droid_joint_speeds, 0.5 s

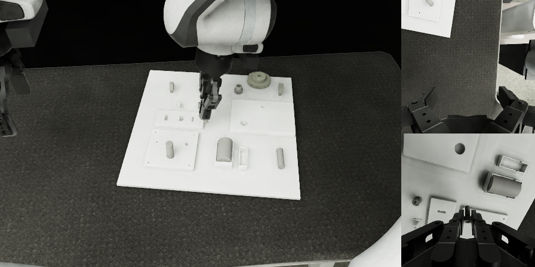R joints 7 22 13 -121 10 137 52, 513 -39 84, -15 16 -98, -99 -8 14, 12. L joints 1 -40 1 -154 0 111 46, 323 255 296, -4 -1 -100, -100 -1 4, 85. Camera -124 14 706, 67 -4 -74, -8 -100 -1

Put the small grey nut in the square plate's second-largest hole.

[-0.37, 0.07, 0.30, -0.08, 0.85, -0.02, -0.78, 1.00, 0.00, 0.00, 0.00, 0.00, 0.00, 0.00, 0.00, 0.00]
